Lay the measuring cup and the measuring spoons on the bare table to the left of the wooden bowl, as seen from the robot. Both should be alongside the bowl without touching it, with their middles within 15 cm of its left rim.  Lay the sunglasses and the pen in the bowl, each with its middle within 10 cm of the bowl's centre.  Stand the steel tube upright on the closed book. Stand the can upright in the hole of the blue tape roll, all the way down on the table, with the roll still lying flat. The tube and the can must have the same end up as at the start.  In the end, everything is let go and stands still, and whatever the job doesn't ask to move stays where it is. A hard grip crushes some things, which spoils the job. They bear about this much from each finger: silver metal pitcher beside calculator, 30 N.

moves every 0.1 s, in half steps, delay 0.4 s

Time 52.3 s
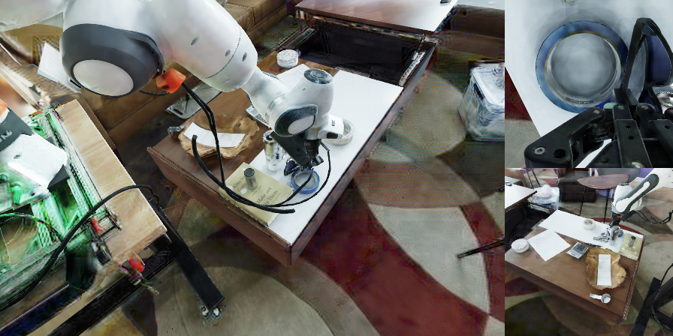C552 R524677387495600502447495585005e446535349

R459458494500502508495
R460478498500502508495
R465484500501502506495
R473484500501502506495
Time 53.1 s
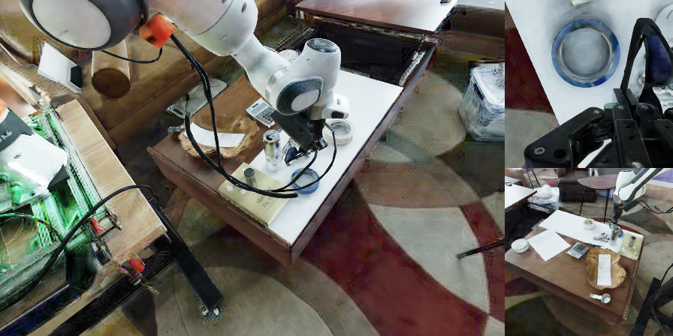C552 R525661386495600502447496585005e448518346

R494504500
R500506498
R504504499
R506504499
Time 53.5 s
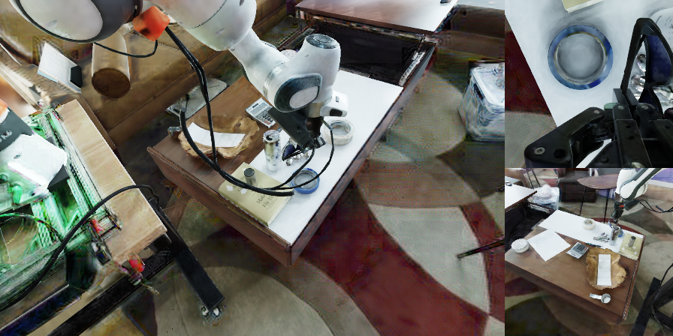C552 R523658386493600503448494585005e448515345

R506504499
R506504499
R506504499
R506504500
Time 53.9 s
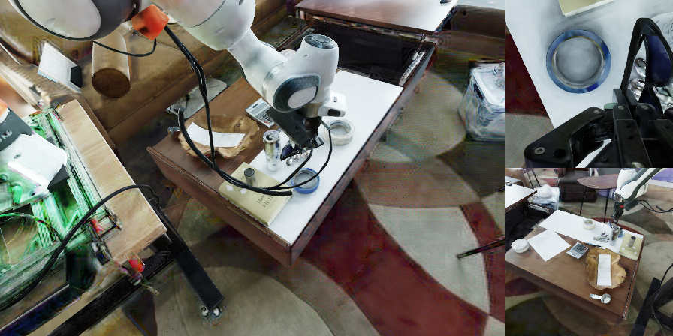C552 R522658386493600502448494585005e448514345

R506504500
R504504501
R504504501
R504504501
R502504501
R503504503
R501504504
R501504504
hold
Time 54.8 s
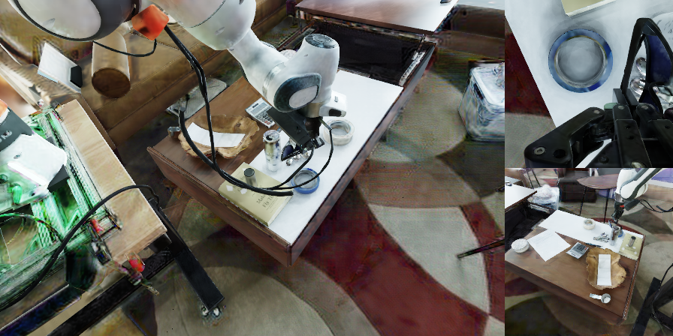C552 R522658386493600502448495585005e448514345

hold
hold
hold
hold
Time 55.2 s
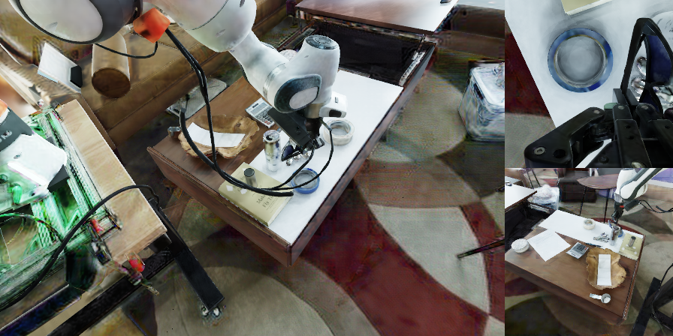C552 R522659386493600502448494585005e448515345

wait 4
R500478498
R500458498
R496414499
R489374499
R464344505
R440330507
R434370500
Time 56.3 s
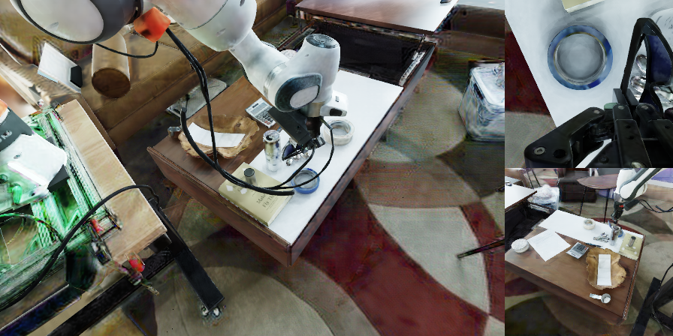C552 R523657387494600502448495585005e448514345

R412402501499508504495
R397430507499514504495
R386442516501518504495
R406454513503516503495
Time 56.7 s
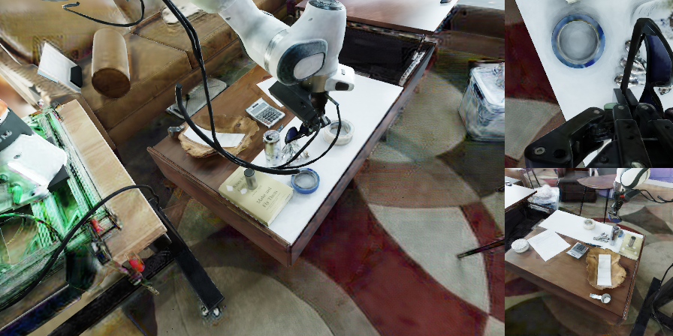C552 R525639390495600502446495584005e447501344

R405466515502520501495
R402478518502526500495e464428521
R391488527502530500495e462432530
R408488521502524500495
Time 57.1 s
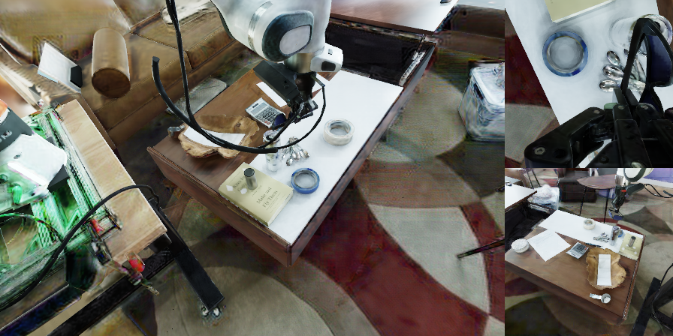C552 R515630393494600501450496586005e443489344

R410494518502526500495
R413500513501528498495
R407510515501532498495
R419506508500526498495
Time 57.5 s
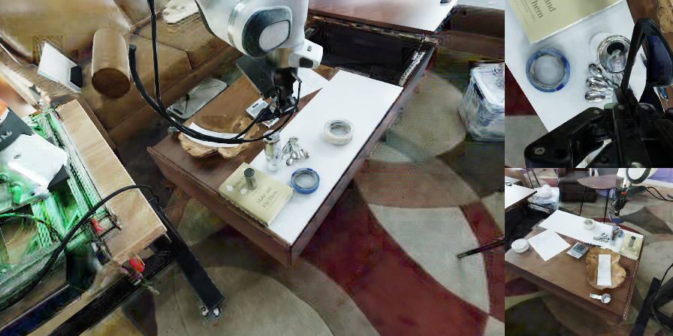C552 R504629398493600502458495591005e440483346

R418508512500528498495
R417508514501530498495
R409512516501532498495
R424506509502526500495
